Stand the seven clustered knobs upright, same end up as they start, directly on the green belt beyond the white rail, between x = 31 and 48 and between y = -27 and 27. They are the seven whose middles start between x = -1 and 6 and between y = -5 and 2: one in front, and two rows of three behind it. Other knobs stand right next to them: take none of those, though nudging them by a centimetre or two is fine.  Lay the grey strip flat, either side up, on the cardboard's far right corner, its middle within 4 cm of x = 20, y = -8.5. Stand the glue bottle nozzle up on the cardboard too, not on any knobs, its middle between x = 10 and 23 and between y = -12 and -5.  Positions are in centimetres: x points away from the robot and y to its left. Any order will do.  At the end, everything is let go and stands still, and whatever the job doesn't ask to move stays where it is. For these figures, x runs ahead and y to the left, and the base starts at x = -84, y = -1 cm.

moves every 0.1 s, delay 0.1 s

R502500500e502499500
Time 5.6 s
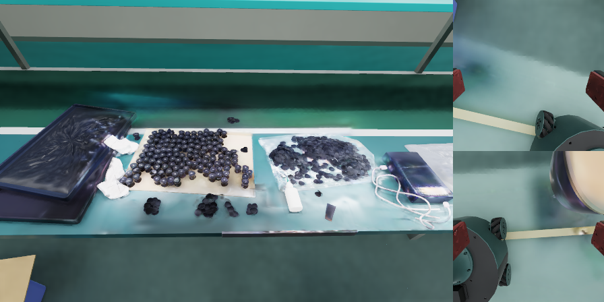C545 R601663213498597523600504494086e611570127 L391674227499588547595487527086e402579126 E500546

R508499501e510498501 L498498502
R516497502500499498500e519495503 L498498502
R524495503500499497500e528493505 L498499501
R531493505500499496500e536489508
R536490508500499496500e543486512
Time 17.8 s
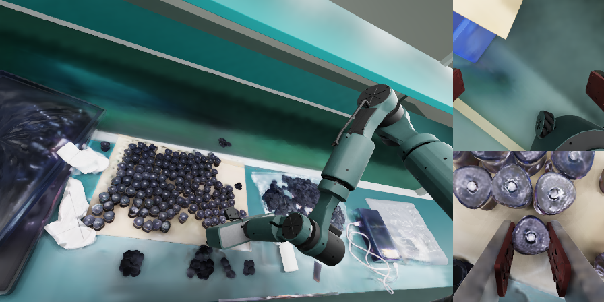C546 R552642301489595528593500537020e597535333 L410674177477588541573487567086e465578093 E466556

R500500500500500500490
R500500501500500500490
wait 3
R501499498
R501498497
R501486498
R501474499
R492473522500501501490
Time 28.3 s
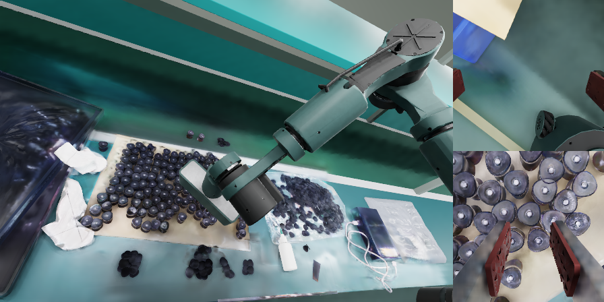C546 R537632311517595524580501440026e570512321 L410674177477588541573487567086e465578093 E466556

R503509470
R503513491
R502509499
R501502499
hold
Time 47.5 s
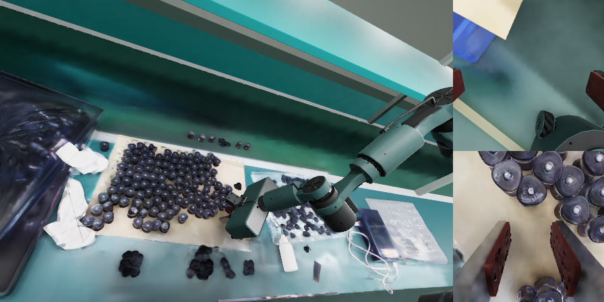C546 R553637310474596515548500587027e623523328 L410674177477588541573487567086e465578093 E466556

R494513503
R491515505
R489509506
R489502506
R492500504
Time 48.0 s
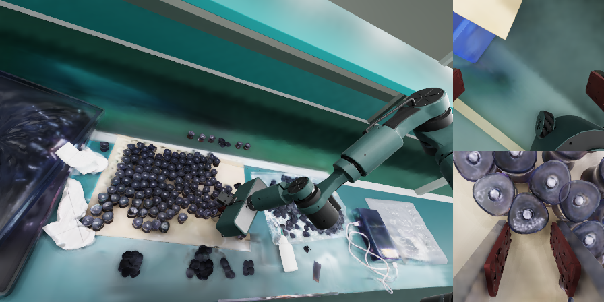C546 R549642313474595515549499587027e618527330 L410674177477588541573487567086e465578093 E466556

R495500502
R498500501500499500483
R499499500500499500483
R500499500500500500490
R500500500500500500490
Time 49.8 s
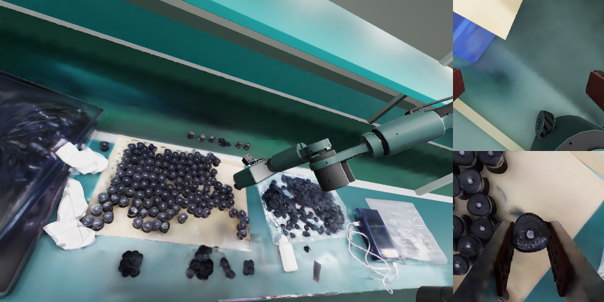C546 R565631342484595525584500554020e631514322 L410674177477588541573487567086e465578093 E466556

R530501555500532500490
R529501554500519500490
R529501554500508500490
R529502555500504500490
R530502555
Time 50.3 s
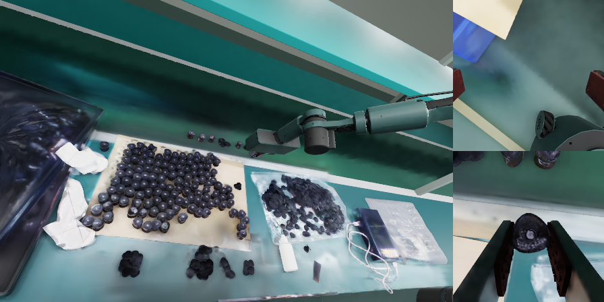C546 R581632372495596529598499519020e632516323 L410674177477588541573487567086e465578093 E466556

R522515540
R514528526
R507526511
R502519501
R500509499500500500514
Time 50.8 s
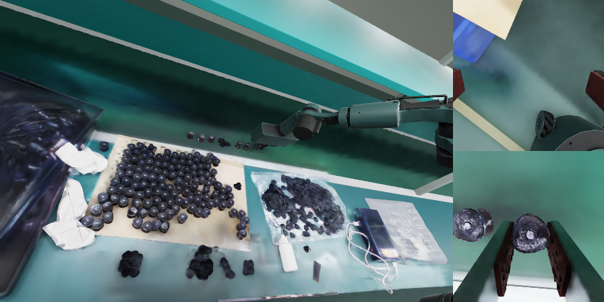C546 R590641388495596529599500517020e631524326 L410674177477588541573487567086e465578093 E466556

R500503500500500500506
hold
hold
hold
hold
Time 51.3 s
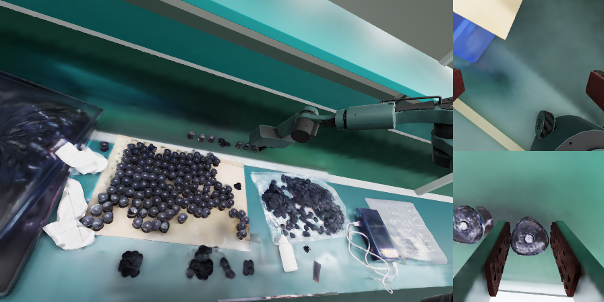C546 R590643388495596529599500517026e631524326 L410674177477588541573487567086e465578093 E466556

R500491497
R500482493
R492478476500496501500
R483477461500492501500
R477486452500484500500
R473495448501477500500
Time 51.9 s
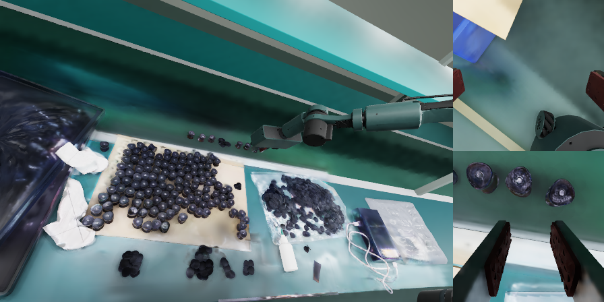C546 R584633375491595529596501527026e635518322 L410674177477588541573487567086e465578093 E466556

R471498446500473500500
R471498446500470500500
R472498447500471500500
R471499446500471500500
R471499446500475500500
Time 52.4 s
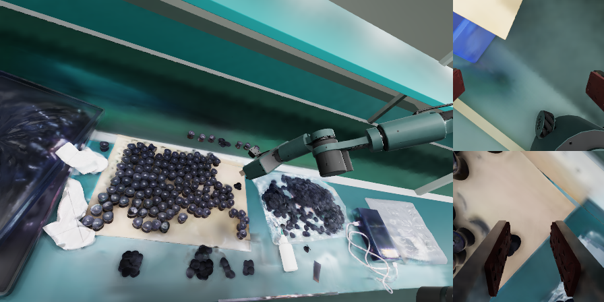C546 R568632346478595521570500572026e637515320 L410674177477588541573487567086e465578093 E466556

R471498445500479500500
R471498446500487500500
R472499446500495500500
R474503454
R477506461
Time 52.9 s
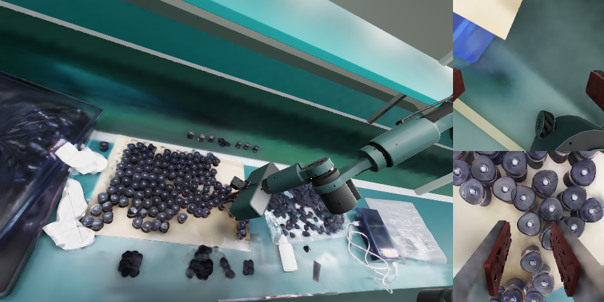C546 R554632319474595515549500587026e629518324 L410674177477588541573487567086e465578093 E466556

R485510478
R492512492
R497507499
R499502499
hold
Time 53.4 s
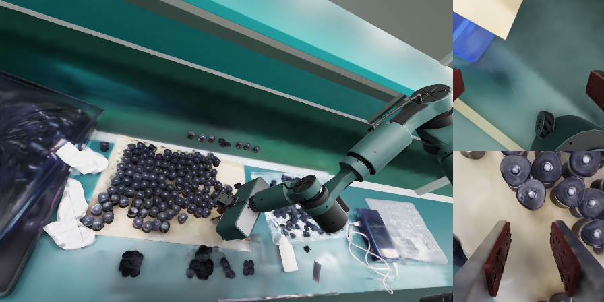C546 R547636308474596514548500588026e618526330 L410674177477588541573487567086e465578093 E466556

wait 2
R499504501
R498509503
R495513504
R492515504
R491509504
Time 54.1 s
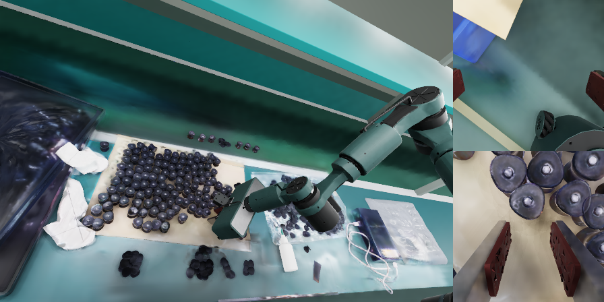C546 R546640310474596514548500588026e616528331 L410674177477588541573487567086e465578093 E466556

R490502504
R493500504
R496500502
R498500501500500500483
R499500500500500500483
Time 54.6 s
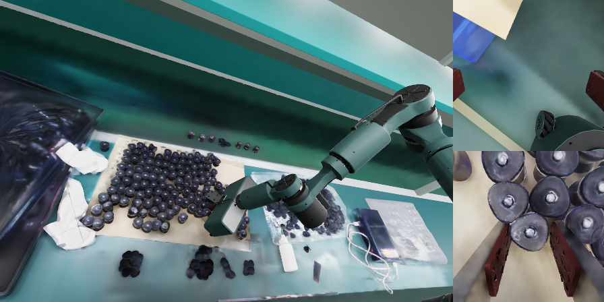C546 R542642312474595514548500588023e612529332 L410674177477588541573487567086e465578093 E466556

R500500500500500500490
R500500500500500500490
R500500500500500500490
hold
R502498499
R504497498
R503487499
R502477500
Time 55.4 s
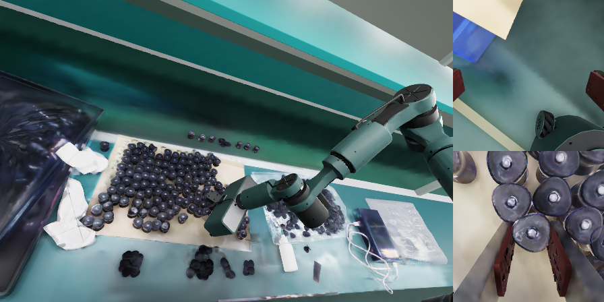C546 R541641312473595514548500588020e612529331 L410674177477588541573487567086e465578093 E466556

R513474517500502500490
R525475533500504500490
R532486545501515500490
R535497549500525500490
R536501550500530500490
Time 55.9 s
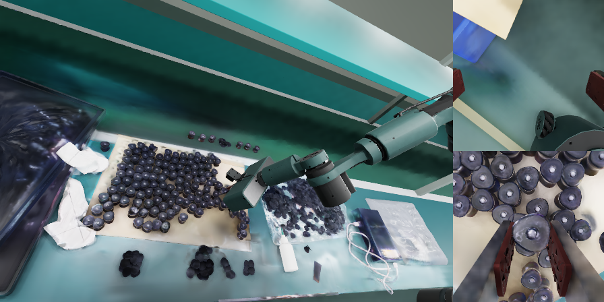C546 R550630323475595517556500583020e625516325 L410674177477588541573487567086e465578093 E466556

R536501550500533500490
R536501550500532500490
R536501550501532500490
R536501549500527500490
R536501548500521500490
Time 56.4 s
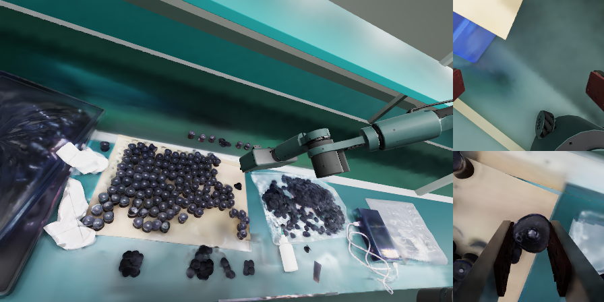C546 R571631351490595528593500536020e635516321 L410674177477588541573487567086e465578093 E466556

R536501549500512500490
R535501549
R535502549
R535503549
R525515535
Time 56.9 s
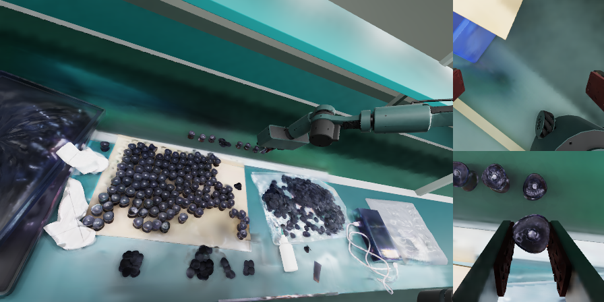C546 R593632380495596529598499518020e639518321 L410674177477588541573487567086e465578093 E466556

R516528521
R509526508
R502518501
R500509500500500500514
R500503500500500500506
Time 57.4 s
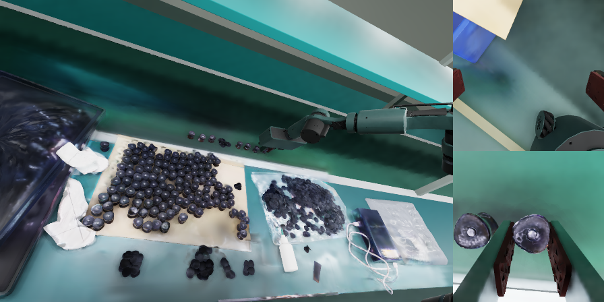C546 R599642388495596529599500516020e637525324 L410674177477588541573487567086e465578093 E466556

hold
hold
hold
hold
R501492497
R501483494
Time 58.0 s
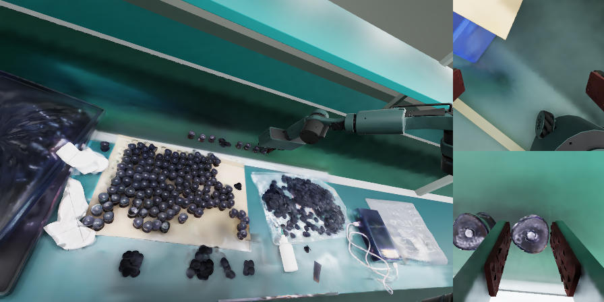C546 R599642388495596529599500517026e638525323 L410674177477588541573487567086e465578093 E466556

R506476478
R512471463499502500500
R517482453497507500500
R519493447496511500500
R521498444494512499508
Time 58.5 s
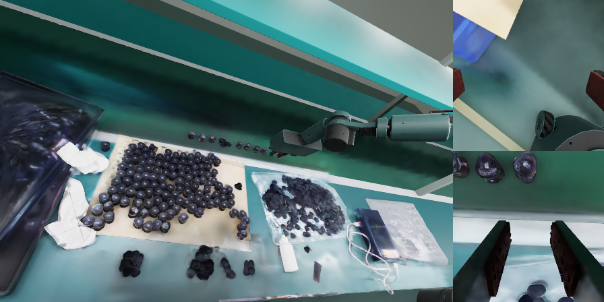C546 R602631374496596528599501511026e648517315 L410674177477588541573487567086e465578093 E466556

R520498444493514500508
R520498444492516500500
R519498443492516501500
R519499443492516502500
R520499444492516502500
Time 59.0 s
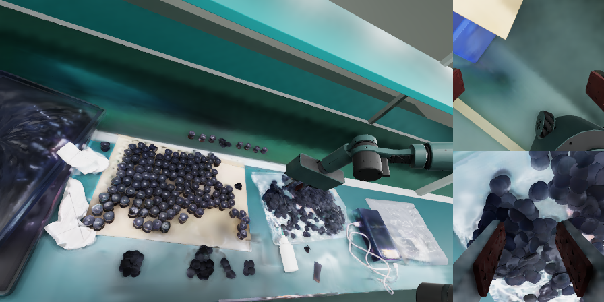C546 R614630340502599513598501480034e664518298 L410674177477588541573487567086e465578093 E466556

R519498444494514502500
R519499444495513502500
R519499443496510502500
R519499443497507502500
R519499444498504501500
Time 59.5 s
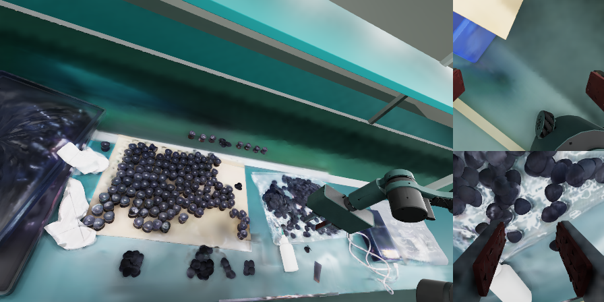C546 R625630308500600502591500458034e680526272 L410674178477588541573487567086e465578093 E466556

R519499444
R516506452
R513513460
R508514478
R502513493
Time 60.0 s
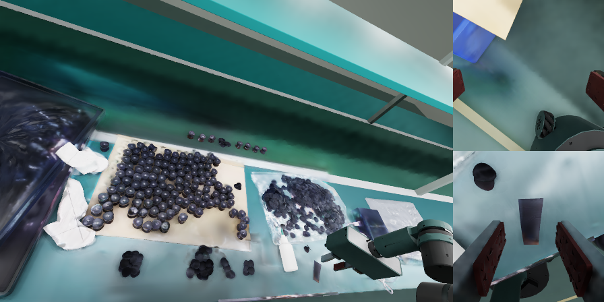C546 R633633285501600501590500456034e684535238 L410674178477588541573487567086e465578093 E466556

R500507499
hold
hold
hold
R498507499500498500500
R496514499500496500500
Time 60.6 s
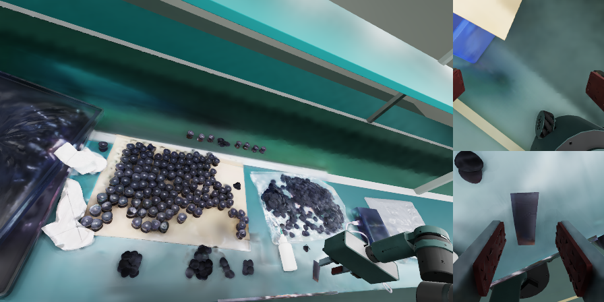C546 R634636283500600501590500456034e684536237 L410674178477588541573487567086e465578093 E466556

R497516500500497500500
R498516499
R499511500
R500507501
R500503500
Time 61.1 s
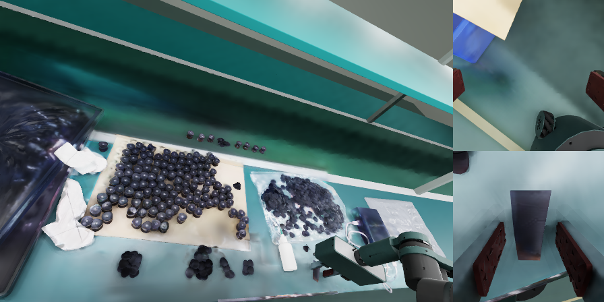C546 R632643282500600500591500459034e685540241 L410674177477588541573487567086e465578093 E466556

hold
hold
hold
R500501500
R500502500
hold
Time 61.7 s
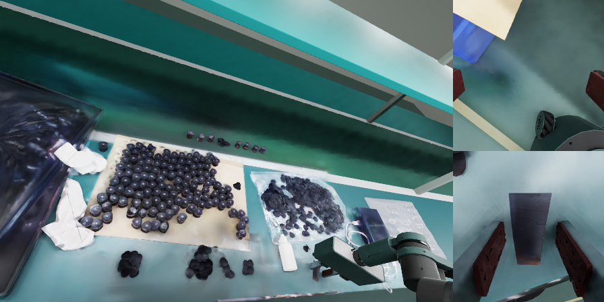C546 R632644282500600500591500459034e685540241 L410674177477588541573487567086e465578093 E466556

hold
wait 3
R500501500
hold
hold
hold
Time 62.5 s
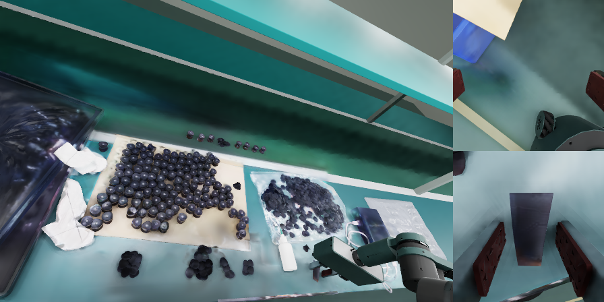C546 R632645282500600500591500459034e685541242 L410674177477588541573487567086e465578093 E466556

hold
R500501500
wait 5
R500501500
R500502500
hold
hold
hold
hold
R500500500
R500499500
R500500500500499500478
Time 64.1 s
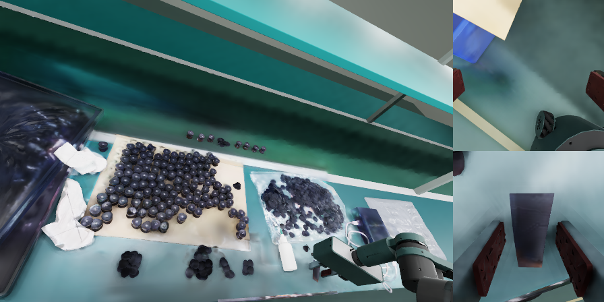C546 R632645282500600501591500459034e685541242 L410674177477588541573487567086e465578093 E466556

R500501500500499500478
R500500500500500500490
R500500500500500500490
R500500500500500500490
hold
R500490500
R500479500
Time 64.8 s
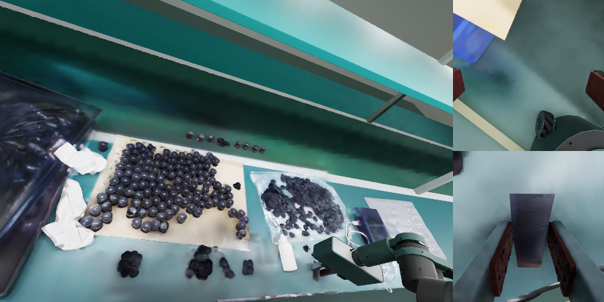C546 R632644282500600500591500459023e685540244 L410674177477588541573487567086e465578093 E466556

R488473513
R475469526
R463481539501504500490
R457496545500510500490
R456500548500516499490
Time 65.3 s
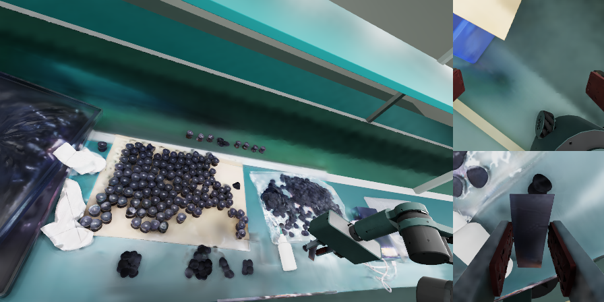C546 R622633293499600501589501455023e684533262 L410674177477588541573487567086e465578093 E466556

R456500549501523499490
R456500548500526499490
R455500547500529500490
R454500546500529500490
R454500547500528500490
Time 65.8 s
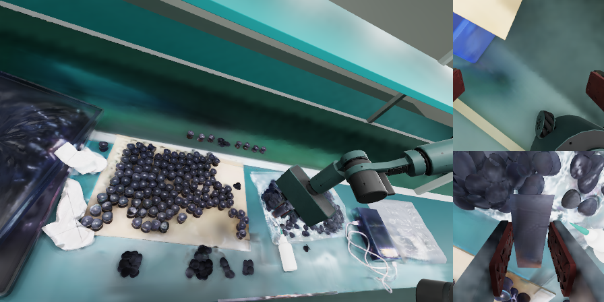C546 R599633319500600501558500419023e653513308 L410674177477588541573487567086e465578093 E466556

R455501546500525500490
R455501546500521500490
R455502545500512500490
R457503544500504500490
R471517529
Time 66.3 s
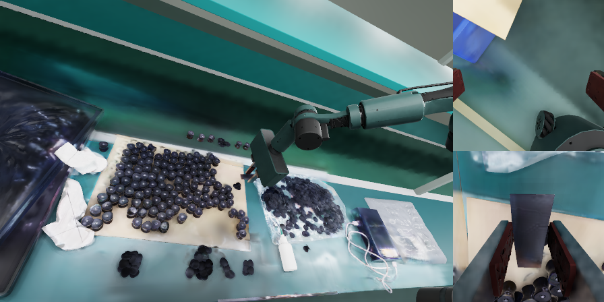C546 R574633345500600501520501402023e627514324 L410674177477588541573487567086e466578093 E466556

R484530515
R494525505
R499515500
R500507500500500499517
R500502500500500499517
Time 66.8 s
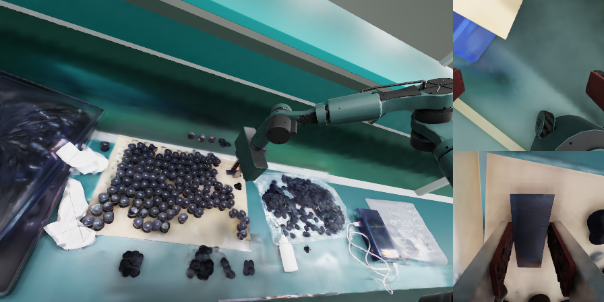C546 R566643353500600500518500402028e615523330 L410674177477588541573487567086e466578093 E466556

R500500500500500500507
hold
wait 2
R501492500
R500483500
R506470490499493503500
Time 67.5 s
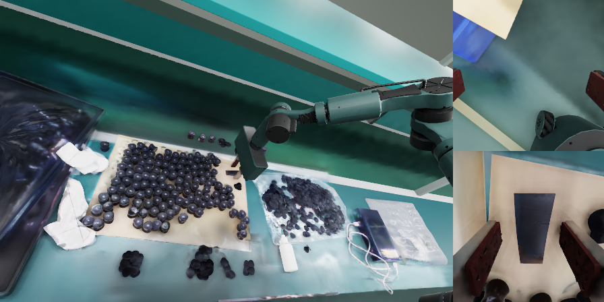C546 R566642354501600501519501402040e617522329 L410674177477588541573487567086e466578093 E466556

R514460479498485505500
R521473470497478507523
R524489466497473509523
R525496466495472509509
R523498468494472508500
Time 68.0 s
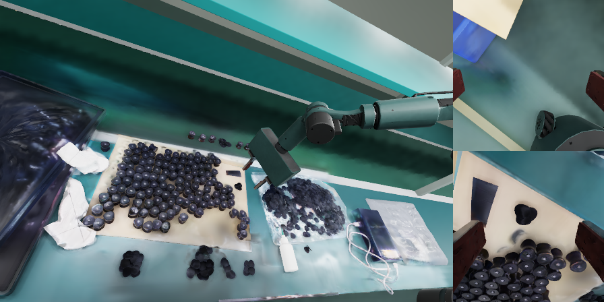C546 R574629339490599493556500417062e636516321 L410674177477588541573487567086e465578093 E466556

R521498469493473507500
R520498470492473506500
R521498470491472505500
R521498469491472504500
R523498467490472503500
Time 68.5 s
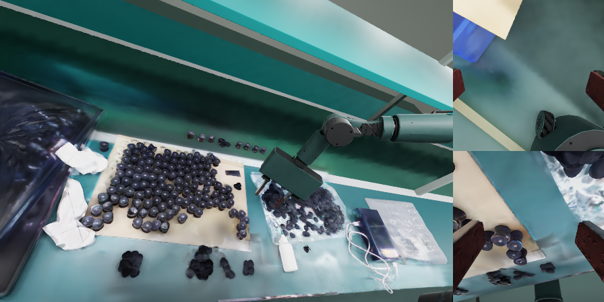C546 R586628322488595472592500461062e649520315 L410674177477588541573487567086e465578093 E466556

R524497466490471502500
R527497460490473500500
R530497455491474500500
R528501460495485500500
R525505465
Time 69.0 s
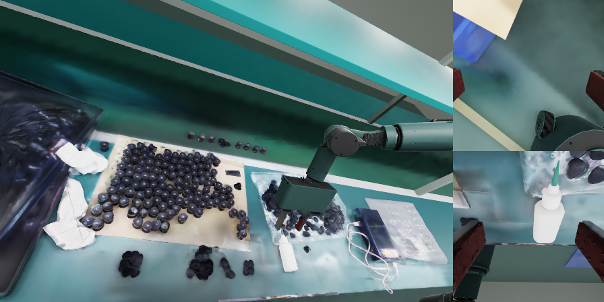C546 R599627302504588453599501511062e652521314 L410674177477588541573487567086e465578093 E466556

R515508479
R505511493
R501507498
hold
hold
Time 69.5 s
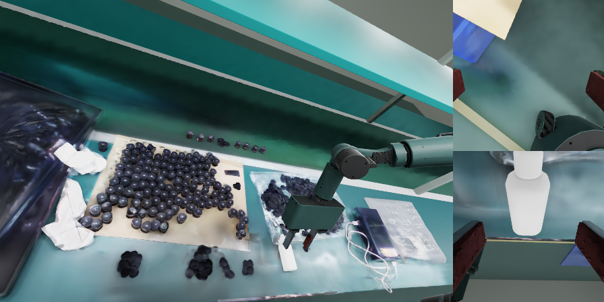C546 R605630293505588453599501512062e656522310 L410674177477588541573487567086e465578093 E466556

hold
R499509499
R499518498
R500523493500499500488
R500525490500499500488
R501518492500500500495
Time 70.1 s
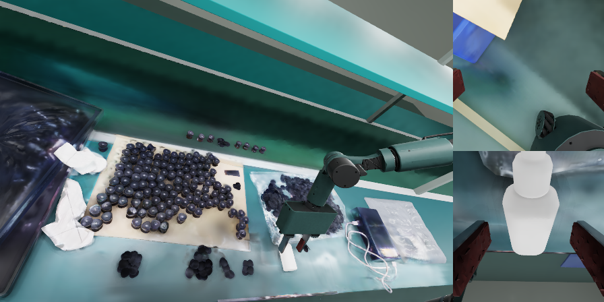C546 R604638292505588453599501512054e653525313 L410674177477588541573487567086e465578093 E466556

R501510495
R500504498500500500473
R500501500500500500473
R500500500500500500487
R500500500500500500488
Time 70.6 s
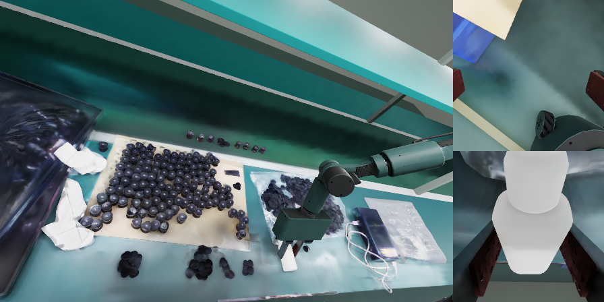C546 R605642290505588453599501512037e652526315 L410674177477588541573487567086e465578093 E466556

R500500500500500500488
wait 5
R500492500
R500484500
R497468504503499501490
R495454507505499501490
R482464521518497503490
R470479534530495505490
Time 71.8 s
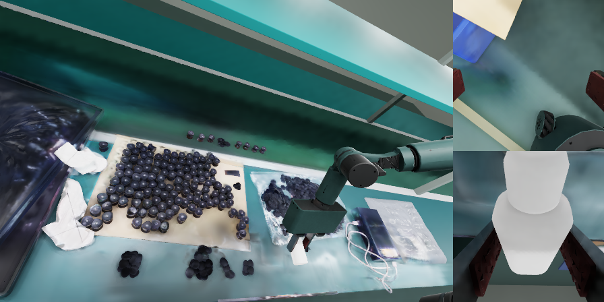C546 R603628293506592461599500514037e657521309 L410674177477588541573487567086e465578093 E466556

R469489535532494506490
R472496533532494507490
R473499531531493507490
R473499529531493507490
R473498528532493508490
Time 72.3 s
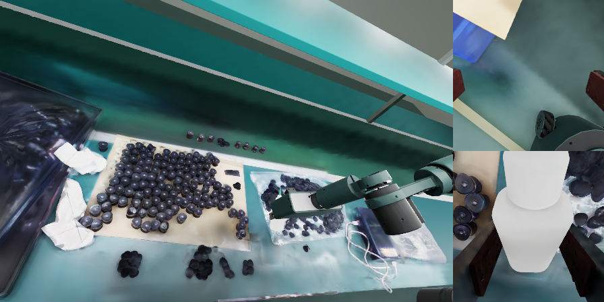C546 R588624312495598521598500522036e654521310 L410674177477588541573487567086e465578093 E466556

R472498529532493509490
R469497530533493511490
R469498529531493510490
R465498533530493510490
R461498538529494511490
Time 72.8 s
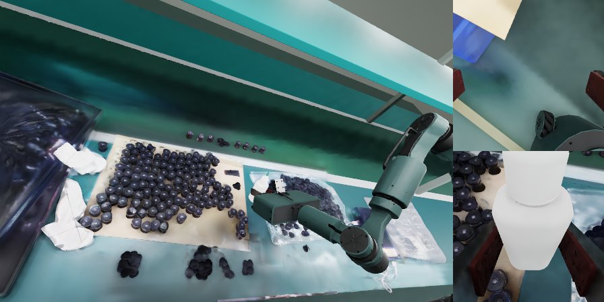C546 R573622329477566571595499532036e630536327 L410674177477588541573487567086e465578093 E466556

R464508534516496506490
R469518531505498501490
R481523520
R492527507
R498521501
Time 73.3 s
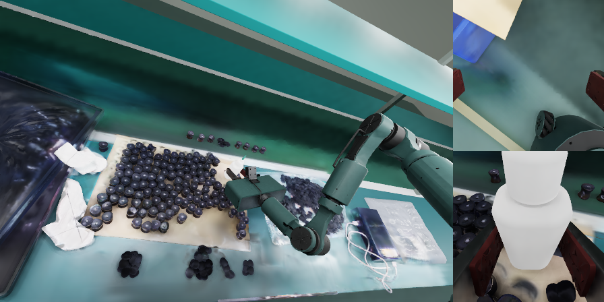C546 R558627345468546583593499536036e613547332 L410674177477588541573487567086e466578093 E466556

R500513500
R500506500
R500503500
hold
hold
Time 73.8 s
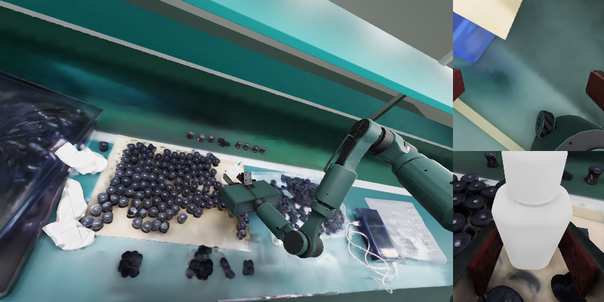C546 R558635345468547582593499537036e610552332 L410674177477588541573487567086e466578093 E466556

hold
hold
R500500500500500500526
R500500500500500500526
R500500500500500500515
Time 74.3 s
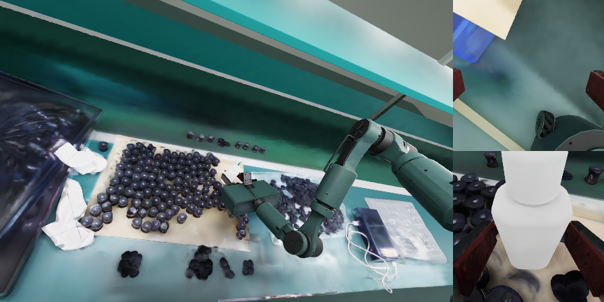C546 R558635345468547582593499537054e610552332 L410674177477588541573487567086e466578093 E466556

hold
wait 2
R502496495
R504493489
R508485477
R512478468
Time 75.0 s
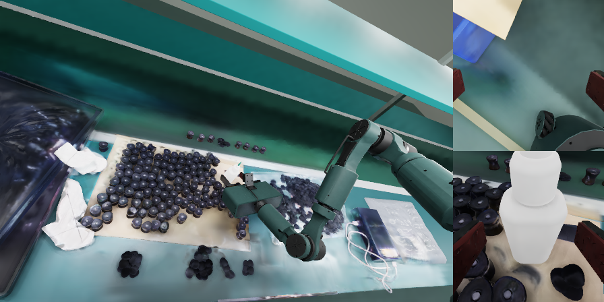C546 R558633343468547583593500536062e610553332 L410674177477588541573487567086e466578093 E466556

R512478471
R510479475
R506486483
R503492490
R502496496
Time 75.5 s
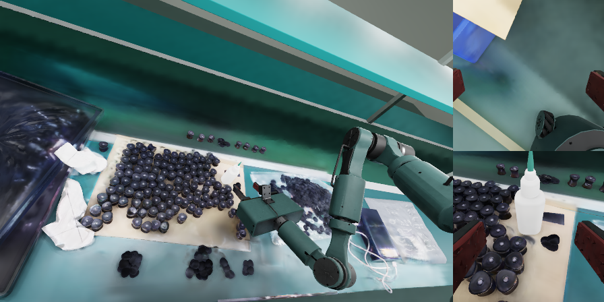C546 R564623329468547582593500536062e610557331 L410674177477588541573487567086e466578093 E466556

hold
hold
hold
hold
hold
